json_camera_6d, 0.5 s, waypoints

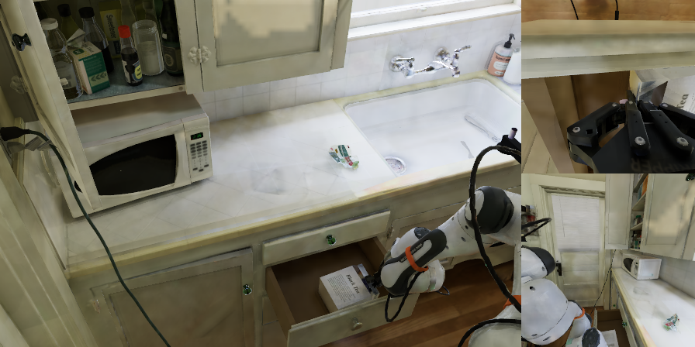R 379 388 1583, -27 62 74, -92 6 -38, 4. Camera 1075, 0 -74 -68
{"arm": {"position": [0.379, 0.388, 1.583], "rotation": [0.275, 0.786, -0.555, -0.924, 0.056, -0.379], "gripper": 0.004}}

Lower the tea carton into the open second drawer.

{"arm": {"position": [0.379, 0.387, 1.582], "rotation": [0.274, 0.780, -0.562, -0.925, 0.053, -0.377], "gripper": 0.018}}
